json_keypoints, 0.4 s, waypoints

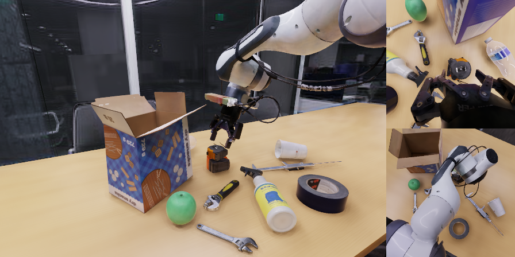R 705 62 100, -4 39 -92, 99 15 2, 89. Camera 65 438 400, 88 -37 -30, -39 -92 -2
{"arm": {"points": [708.9, 14.8, 210.6, 650.6, 53.7, 99.0, 758.4, 69.8, 101.6]}}

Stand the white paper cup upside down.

{"arm": {"points": [665.2, -150.6, 239.8, 626.3, -83.5, 133.3, 732.7, -106.9, 135.4]}}
